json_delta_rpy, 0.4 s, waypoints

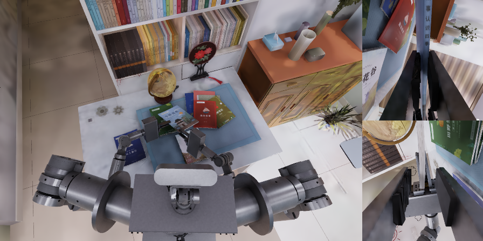R 393 5 183, 67 69 -27, -45 9 -89, 23. L 470 86 156, 48 -86 -15, 32 2 95, 6. Camera -146 24 1358, 47 -1 -88, 1 -100 2

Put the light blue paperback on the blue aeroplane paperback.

{"right": {"position": {"x": -21.2, "y": -21.5, "z": 8.4}, "rotation": {"roll": 0.0, "pitch": -0.1, "yaw": 0.0}, "grip": 0.62}, "left": {"position": {"x": -0.1, "y": 0.0, "z": -0.3}, "rotation": {"roll": 0.1, "pitch": -0.1, "yaw": -0.1}, "grip": 0.00}}
